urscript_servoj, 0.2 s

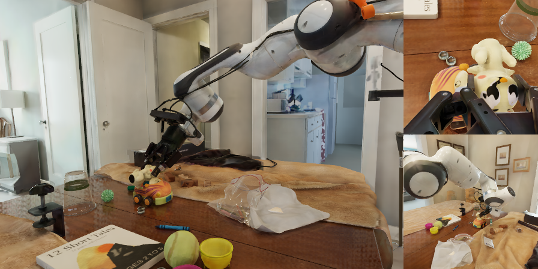R joints -22 59 22 -66 31 119 65, 780 56 89, 12 72 -68, 99 -5 12, 51. Camera 193 545 283, 61 -79 -11, -79 -61 -3
servoj([-0.3847, 1.0248, 0.3890, -1.1565, 0.5438, 2.0730, 1.1266])
rq_move(107)

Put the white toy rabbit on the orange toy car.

servoj([-0.3902, 1.0172, 0.3929, -1.1689, 0.5486, 2.0755, 1.1227])
rq_move(219)
